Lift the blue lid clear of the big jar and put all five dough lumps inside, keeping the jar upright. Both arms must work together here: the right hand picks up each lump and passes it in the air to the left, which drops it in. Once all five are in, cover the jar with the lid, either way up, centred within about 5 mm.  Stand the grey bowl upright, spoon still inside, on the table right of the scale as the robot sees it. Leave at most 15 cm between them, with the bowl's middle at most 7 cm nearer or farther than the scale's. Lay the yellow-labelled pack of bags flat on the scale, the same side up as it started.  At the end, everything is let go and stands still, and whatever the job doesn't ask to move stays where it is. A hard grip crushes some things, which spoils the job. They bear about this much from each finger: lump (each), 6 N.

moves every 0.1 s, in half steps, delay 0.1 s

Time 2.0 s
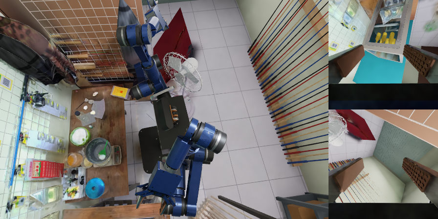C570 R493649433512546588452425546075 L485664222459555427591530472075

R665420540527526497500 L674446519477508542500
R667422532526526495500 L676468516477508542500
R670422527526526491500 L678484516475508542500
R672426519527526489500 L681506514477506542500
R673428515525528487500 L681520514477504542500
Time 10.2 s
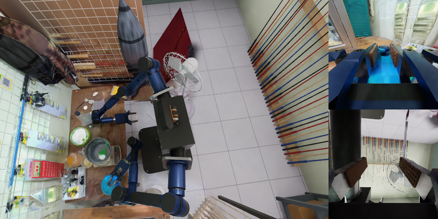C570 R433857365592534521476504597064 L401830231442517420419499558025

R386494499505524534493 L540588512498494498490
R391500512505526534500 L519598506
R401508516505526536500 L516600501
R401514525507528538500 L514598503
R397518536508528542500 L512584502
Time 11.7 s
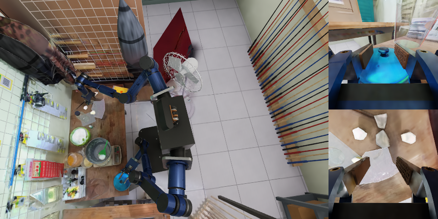C570 R326858405483598509539499592055 L411866235445517418417500556045

R477554522 L504452511
R493538513 L503462507
R501508506 L501474504
L500486502
hold
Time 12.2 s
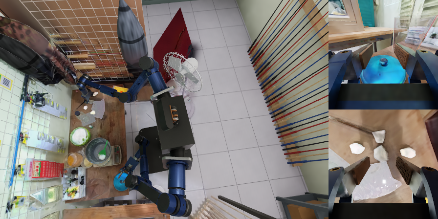C570 R323865408481598509538498593055 L411857237445517418417499556045

hold
hold
R493520496 L488484498487504503495
R487540495 L475466495472512507495
R488544500 L466450495457518510495
R490544500 L462438494447522512500
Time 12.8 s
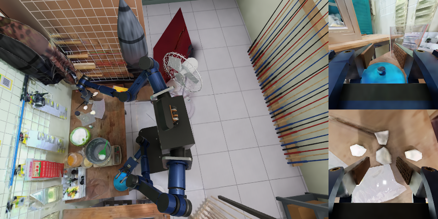C570 R321869406481598509538499593055 L407851236440503420421506561041

R491536502500502500495 L471440523438530506500
R495528503500500500495 L478444549431536498500
R497514504500500500495 L494458580433542490500
R500504502500500500495 L505474603436544485500
R500500500500500500495 L514488621442546482500
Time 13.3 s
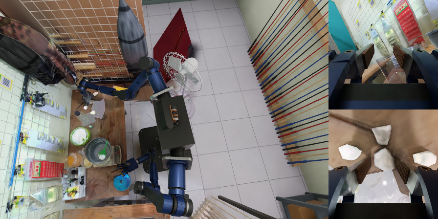C570 R319876407481598509538499592049 L400835251417463459445549568040

R500500500500500500495 L519498635447546479500
R500500500500500500495 L518506640453544478500
R500500500500500500495 L514510640459542479500
R500500500500500500495 L506514640463542482500
R500500500500500500495 L499516643464542485500
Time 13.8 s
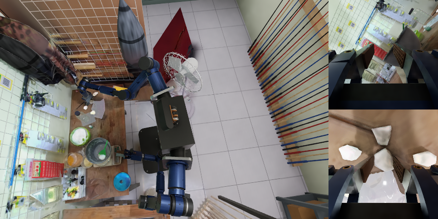C570 R319876407481598509538499592041 L404836291405475516486585550040

R500500500500500500495 L490516641464540485500
R500500500500500500495 L483518642466540487500
R500500500500500500495 L472516639467540489500
R500500500500500500495 L463516639467538491500
R500500500500500500495 L448512632467536493500
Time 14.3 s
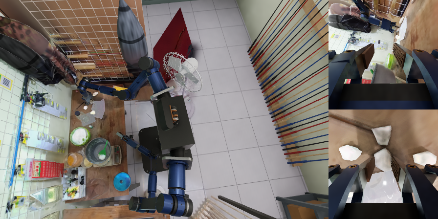C570 R319876407481598509538499592032 L400843330418500557512598517040

L436512626466534495500
L435504607471530500500
L441502590475524501500
L456502566482516500500
L469498551488512500500
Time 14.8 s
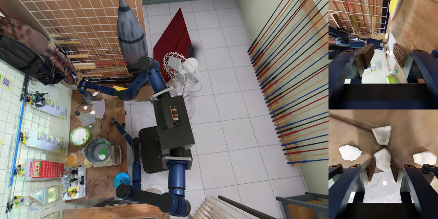C570 R319876407481598509538499592030 L385847359437522574516597485040

L483500525494506499500
L495496505
hold
hold
hold
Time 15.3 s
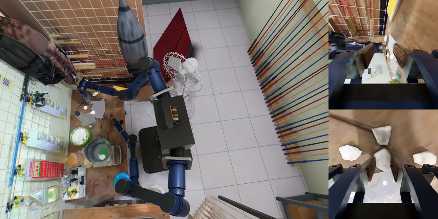C570 R319876407481598509538499592030 L382847364440526576516597480040

hold
R500500500500500500504 L500500500500500500495
L500500500500500500495
L500500500500500500495
hold
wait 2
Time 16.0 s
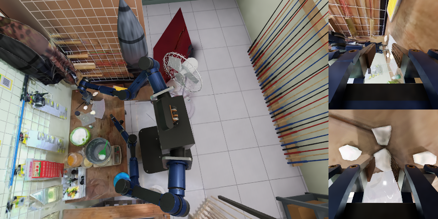C570 R319876407481598509538499592032 L382847364440526576516597480034

R500500500500500500496
hold
hold
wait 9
R502480500
R504462499
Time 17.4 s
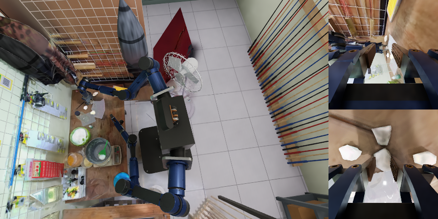C570 R319876407481598509538499592029 L382847364440526576516597480034

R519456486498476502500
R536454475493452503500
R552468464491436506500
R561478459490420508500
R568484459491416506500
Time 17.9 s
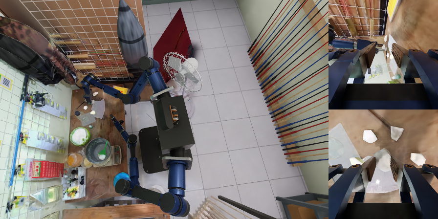C570 R330865400476597492487505599029 L382847364440526576516597480034

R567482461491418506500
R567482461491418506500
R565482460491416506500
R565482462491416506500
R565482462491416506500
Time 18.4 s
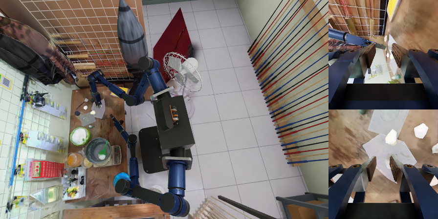C570 R347860389487594469421509561029 L382847364440526576516597480034

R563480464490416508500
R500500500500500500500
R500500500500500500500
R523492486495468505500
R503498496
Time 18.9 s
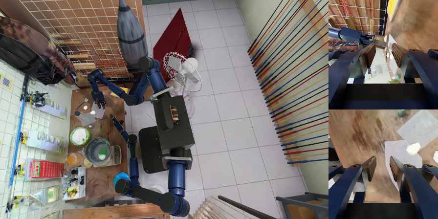C570 R356858384498592462403508524029 L382847364440526576516597480034

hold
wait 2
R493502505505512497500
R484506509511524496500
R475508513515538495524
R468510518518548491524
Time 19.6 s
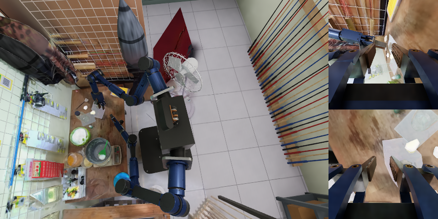C570 R354859385496594467408509537033 L382847364440526576516597480034

R463512521522556490515
R457514522524564491500
R461512519520556492500
R468510516518546491500
R475506513513534495500
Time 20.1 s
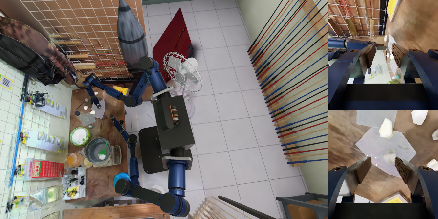C570 R344863392493599491443504582051 L382847364440526576516597480034

R482504511509522496500
R491502506505512497500
R496500501
hold
hold
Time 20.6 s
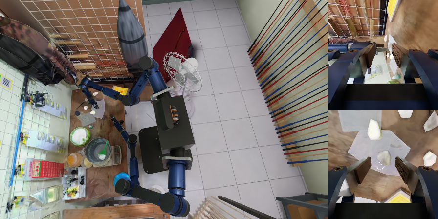C570 R341863393495600497456500590051 L382847364440526576516597480034

hold
R502526502500496500500 L500500500500500500495
R503552507500492500500 L500500500500500502495
R505550505500496498482
R502540502500500498482
R500522502500500500489
R502504502
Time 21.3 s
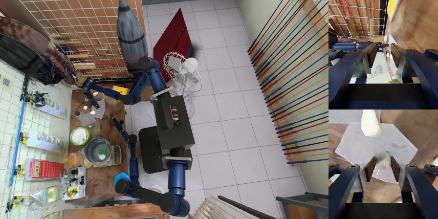C570 R341873394495600498453500588032 L382847364440526576516597480030

R502500500500500500496
hold
hold
hold
hold
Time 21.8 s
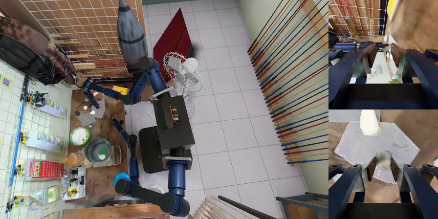C570 R341873394495600498453500588029 L382848364440525576516597480030

hold
hold
hold
hold
hold
R498500500500500500504
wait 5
R500500500500500500496
hold
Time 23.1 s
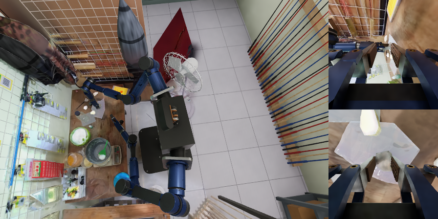C570 R341873394495600498453500588031 L382848364440525576516597480030

hold
hold
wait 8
R500500500500500500504
hold
hold
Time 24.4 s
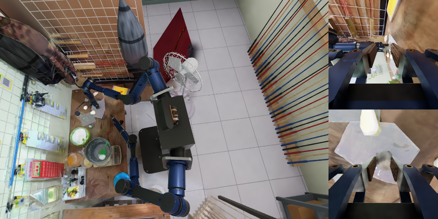C570 R341873394495600498453500588030 L382848364440525576516597480030

hold
hold
hold
R500500500500500500496
hold
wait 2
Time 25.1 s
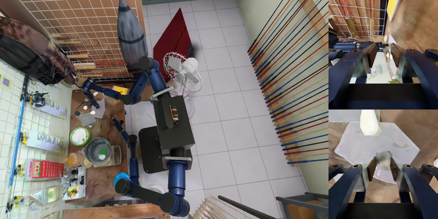C570 R341873394495600498453500588028 L382848364440525576516597480030

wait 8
R500500500500500500504
hold
hold
hold
hold
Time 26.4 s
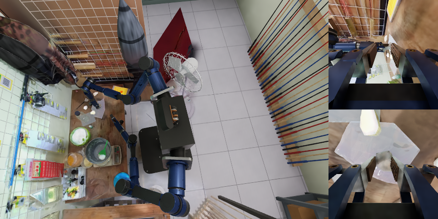C570 R341873394495600498453500588030 L382848364440525576516597480030

hold
R500500500500500500496
hold
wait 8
R502488500
R502474500
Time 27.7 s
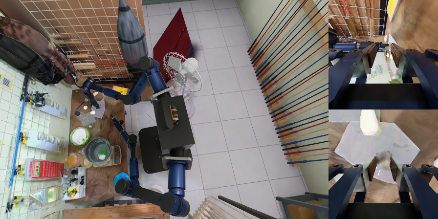C570 R341873394495600498453500588027 L382848364440525576516597480030

R507466497498490502500
R512460490496480501500
R524472484494468501500
R528484481491458502500
R535488479489454502500
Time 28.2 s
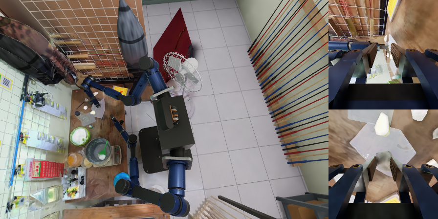C570 R345864392495599492433503574027 L382848364440525576516597480030

R539486477489448502500
R540486475489446502500
R540486475489446502500
R539486477489446502500
R540484475489446502500
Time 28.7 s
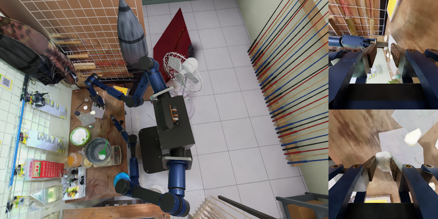C570 R356860385501598480404507528027 L382848364440525576516597480030

R539484477489446502500
R539486477489446502500
R540486475489446502500
R540484475489446502500
R537486479489450502500
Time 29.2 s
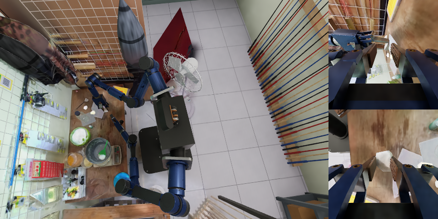C570 R366857379511596473402505479027 L382848364440525576516597480030

R535488481492454500500
R528488483494462501500
R521490486494468501500
R517494489494476501500
R514494493496482501500
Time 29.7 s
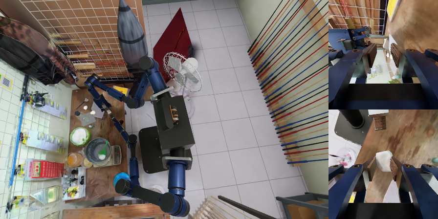C570 R374854375520594472418501443027 L382848364440525576516597480030

R509496498498492500500
hold
hold
hold
L494510509498502500500
L490518518496504501500
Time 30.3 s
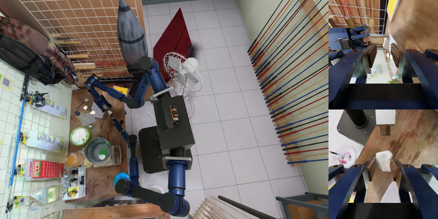C570 R375854374522593472421500438027 L382848364440526576516597480030

L489518522497504504500
L489516524498504502500
L490514520
L490508518
L496504511
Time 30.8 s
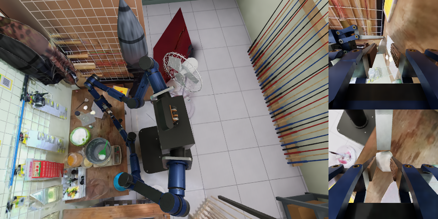C570 R375854374522593472421501438027 L379852369442527577514596477030

L501500504
hold
hold
L495502505
L492504511
L491506514
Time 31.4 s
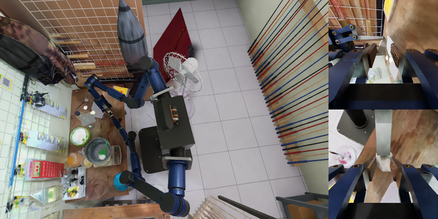C570 R375854374522593472421501438027 L378853371442527577514596477030

L491506516
L493504515
L495504515
L493504513500500502487
L496502509500500502487
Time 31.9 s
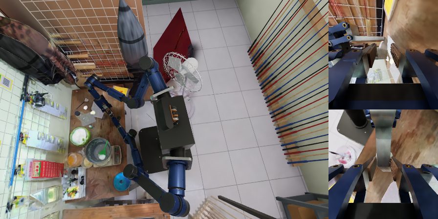C570 R375854374522593472421501438027 L375854375441527577514596477027

L501502506500500500492
hold
hold
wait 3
L500502500500500500495
hold
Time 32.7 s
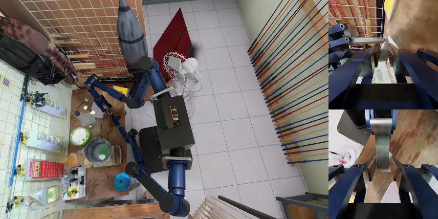C570 R375854374522593472421501438027 L374854376441526577514596477016

hold
hold
hold
hold
R500500498500498500515
R500500500500500500515
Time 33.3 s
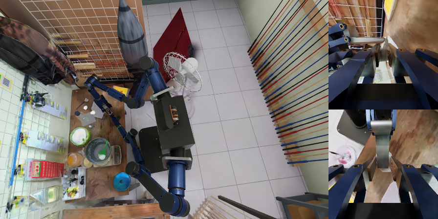C570 R375854374522593472421501438029 L374854376441526577514596477013

R500500500500500500510
hold
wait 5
R495482505 L509496487
R489462512 L517490477
R477464522502520500500 L517476455502496498500
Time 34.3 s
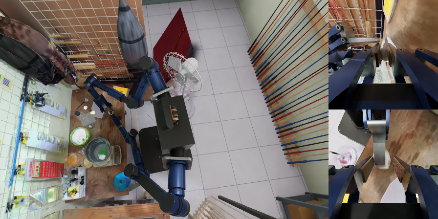C570 R375851374523593472422501438041 L377854375442527577513596477013

R467472530504540501500 L523464439505492497500
R464492538504558499500 L510442420509482494500
R459508541505572497500 L502422409512474492500
R458514545507576497512 L501418396514470493500
R458514545506576499512 L500416388514466493500
